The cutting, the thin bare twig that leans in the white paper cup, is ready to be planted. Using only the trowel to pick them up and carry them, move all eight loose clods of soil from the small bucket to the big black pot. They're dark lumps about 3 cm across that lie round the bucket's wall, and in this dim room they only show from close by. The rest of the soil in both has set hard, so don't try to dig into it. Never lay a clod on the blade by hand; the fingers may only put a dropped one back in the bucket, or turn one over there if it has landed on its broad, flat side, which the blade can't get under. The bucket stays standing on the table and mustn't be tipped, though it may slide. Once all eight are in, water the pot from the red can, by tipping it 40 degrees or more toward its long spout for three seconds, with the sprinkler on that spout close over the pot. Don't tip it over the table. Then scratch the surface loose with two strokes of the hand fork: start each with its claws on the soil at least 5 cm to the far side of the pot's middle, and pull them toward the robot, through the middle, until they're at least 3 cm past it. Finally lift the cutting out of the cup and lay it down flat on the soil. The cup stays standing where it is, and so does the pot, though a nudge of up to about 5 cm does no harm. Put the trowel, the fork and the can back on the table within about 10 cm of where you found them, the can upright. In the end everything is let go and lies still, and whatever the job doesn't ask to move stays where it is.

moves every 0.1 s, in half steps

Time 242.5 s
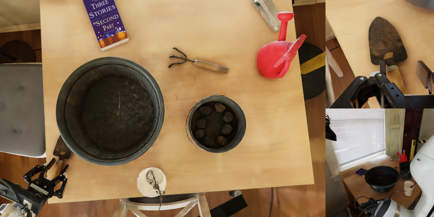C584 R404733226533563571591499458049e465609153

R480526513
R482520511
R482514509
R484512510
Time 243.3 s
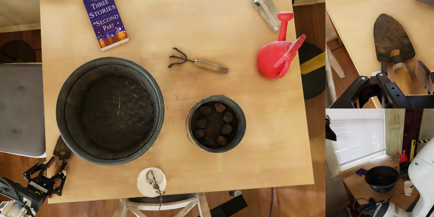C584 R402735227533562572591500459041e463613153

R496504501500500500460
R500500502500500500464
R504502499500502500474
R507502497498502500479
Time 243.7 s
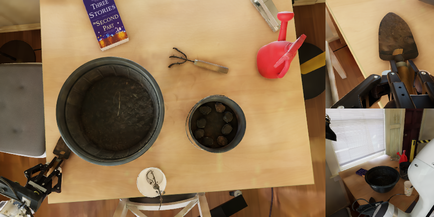C584 R400735228532561572591500459021e463614152

R507502497498502500479
R507502497498502500479
R507502497
R507502497
R507502497
R507502497
R507502497
R507502497
R507502497
R507502497
R507502497
R505502497
R505502497
R505502497
R503488490
R502476484
R499436467
R495398451
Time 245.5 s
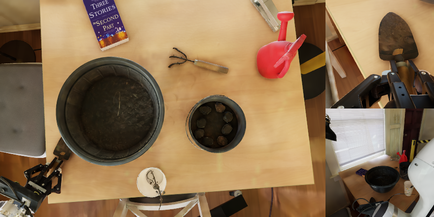C584 R400734226533563571590501457021e463612152

R492350432
R494312420503496494490
R499294415503496494490
R503292411503496494490
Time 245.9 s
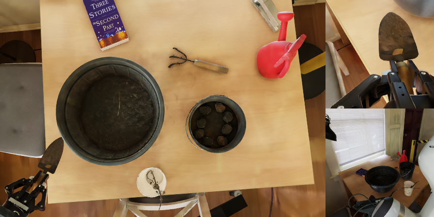C584 R396714217533563570590502456021e467600146

R518306422502500500490
R529322432501506504490
R548348453499518518490
R563370469497526530490
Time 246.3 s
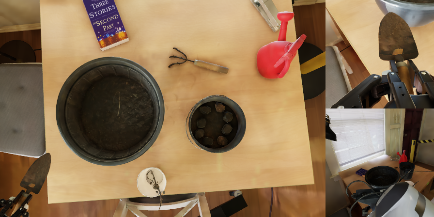C584 R397691208533566567587507451021e476586139

R584396491497542548490
R600416505497554562490
R611430515495564572490
R619434518494570576490
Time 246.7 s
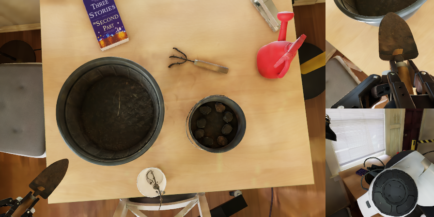C584 R408681210529578555563527427021e489576136

R621434518495576574490
R621434514495582572490
R620434512494586568490
R618436510492590564490
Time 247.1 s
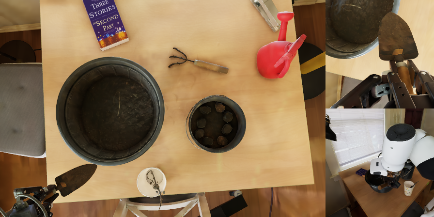C584 R425675215520590538512536408021e504568130

R616440512491592557490
R613444513492594553490
R613450515497598548490
R611456517497600544490
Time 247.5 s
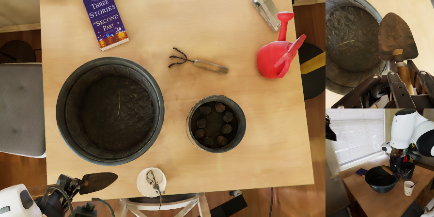C584 R442668220511596524456527414021e514564124

R611460517500602538490
R611464517501604535490
R611468517501606531490
R611470517502606529490
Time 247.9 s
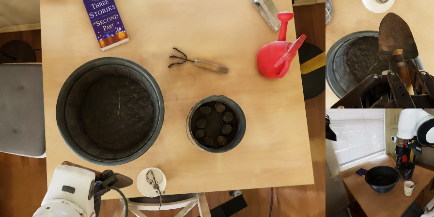C584 R459665225506598518413514453021e520563120

R611474517502606527490
R611476517504606525490
R610478519504608525490
R608480519504608525490
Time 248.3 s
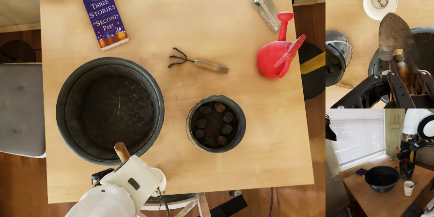C584 R476663230503599515400501508021e524562117

R608484521506608525490
R608486523506608525490
R606490522506608525490
R606494522506608525490
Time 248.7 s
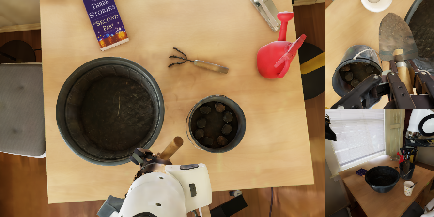C584 R494663236499599516422489562021e526562115

R604498522508606528490
R604502524508606528490
R602508524509606532490
R602512524509606534490
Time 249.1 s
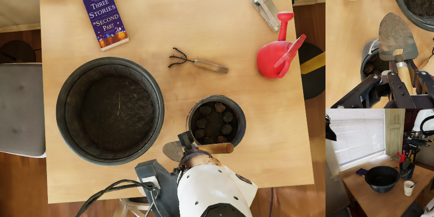C584 R511665241494598521471479593021e527562115

R599516525509604536490
R599520527506602537490
R598522531504602541490
R598524533500600542490
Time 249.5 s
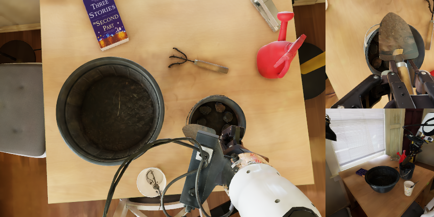C584 R527669245487595528529477593021e529562117

R596524535497596544490
R591524538495592546490
R577518538494580540490
R565510540495568536490
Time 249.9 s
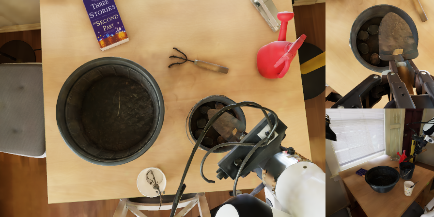C584 R542674248480592533573492568021e530563123

R543502537496548524490
R525498532497532518490
R509492524500516510490
R497490518501506504490
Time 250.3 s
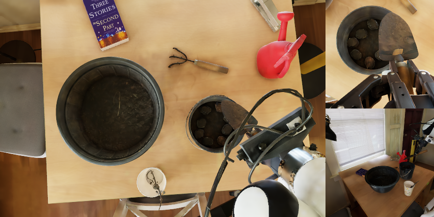C584 R548676250478591535585500553021e531564127

R492486515
R492486513
R492486513
R492486513
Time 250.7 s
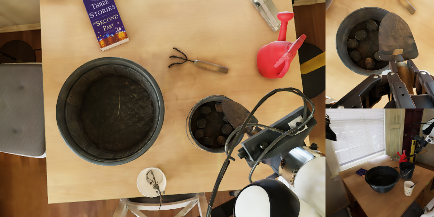C584 R548675251478591536585500553021e531564127

R490488511
R491492507
R491496503
R494500499
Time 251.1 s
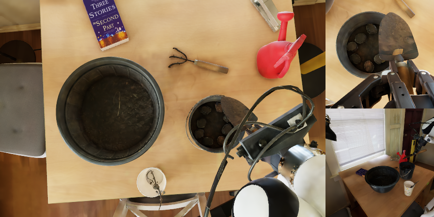C584 R547674252478590536585499553021e531564127

hold
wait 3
R495504483498500500490
R490506470496502499490
R478514442494504499490
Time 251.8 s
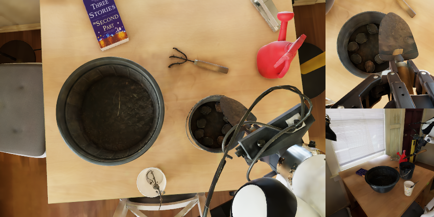C584 R547674252478591536585500553021e531564127

R469518414492504497490
R467522412494504497490
R472522421
R484538445501504496490
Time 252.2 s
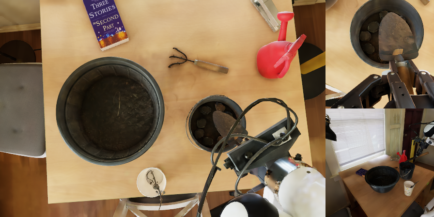C584 R542679243478593531585503552021e531563123

R493558465501502494490
R497574481499502494490
R495582493499502494490
R495576505497500493490
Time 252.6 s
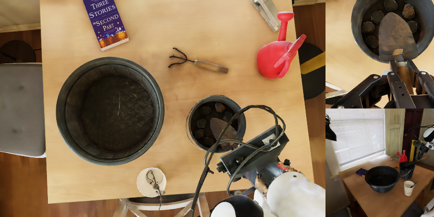C584 R541688239480594529586502551021e530563126

R494564513495500491490
R493546519501498494490
R492530527507500497490
R494520529510500502490
